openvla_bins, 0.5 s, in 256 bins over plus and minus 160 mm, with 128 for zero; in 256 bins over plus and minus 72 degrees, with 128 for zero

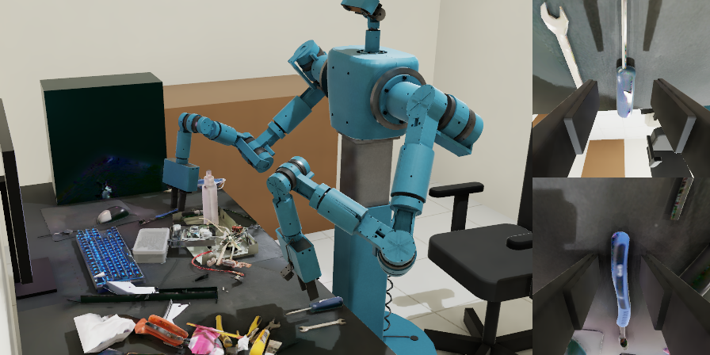R -305 99 2188, -12 97 22, 71 24 -66, 32. L 105 276 1564, 26 87 42, -34 -32 88, 43. Camera 863, 0 -94 -34

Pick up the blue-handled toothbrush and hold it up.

127 130 128 129 128 128 108 127 128 128 128 128 128 154
